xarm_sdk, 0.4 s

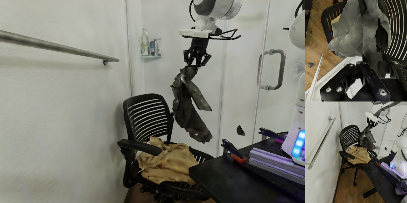R 433 87 385, 24 10 -96, 90 35 26, 35. Camera -156 574 396, 89 -40 -21, -42 -91 -4
arm.set_servo_cartesian([433.1, 86.5, 384.9, 164.7, -0.4, 111.4])
arm.set_gripper_position(338)

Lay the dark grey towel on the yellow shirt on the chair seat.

arm.set_servo_cartesian([438.5, 87.5, 276.1, 171.1, -0.1, 110.8])
arm.set_gripper_position(3)
